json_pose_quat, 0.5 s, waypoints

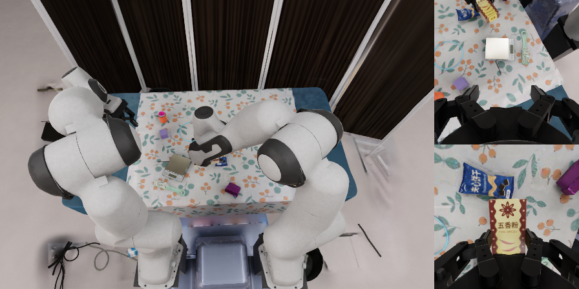R 384 72 107, 0 2 -100, -97 -24 0, 52. L 425 393 239, -15 -40 -91, -93 36 0, 85. Camera -185 10 1137, 53 1 -85, 1 -100 0
{"right": {"position": [0.384, 0.072, 0.107], "rotation": [0.007, -0.786, 0.618, 0.008], "gripper": 0.052}, "left": {"position": [0.425, 0.393, 0.239], "rotation": [0.178, 0.553, -0.804, 0.124], "gripper": 0.085}}

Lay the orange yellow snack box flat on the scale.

{"right": {"position": [0.389, 0.190, 0.090], "rotation": [-0.001, -0.608, 0.794, 0.001], "gripper": 0.053}, "left": {"rotation": [0.176, 0.557, -0.803, 0.123]}}
